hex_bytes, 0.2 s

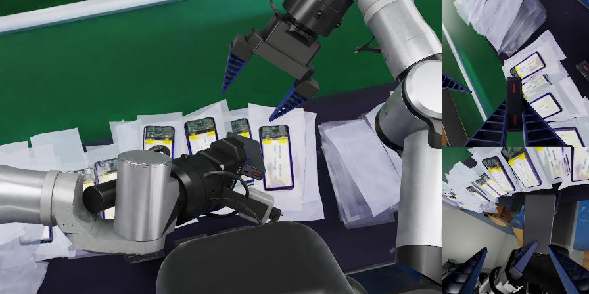R 48 838 260, -53 61 -58, 85 36 -39, 94. L 41 871 159, 53 79 30, -35 53 -77, 20. Camera 1152, 0 98 21, 100 0 0

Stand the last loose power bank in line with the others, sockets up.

7F57FC80180080080015790995094179C85B5A8FFF
